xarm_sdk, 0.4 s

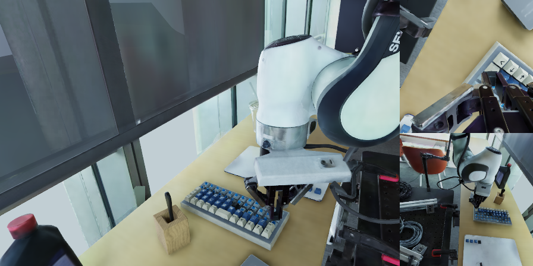R 479 156 72, 2 -1 -100, 82 57 1, 14. Camera 352 557 450, 56 -72 -41, -81 -57 -9
arm.set_servo_cartesian([478.6, 156.3, 72.4, 179.3, 1.0, 124.7])
arm.set_gripper_position(135)

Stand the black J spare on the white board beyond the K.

arm.set_servo_cartesian([493.3, 93.9, 70.9, 180.1, 0.0, 113.3])
arm.set_gripper_position(1)
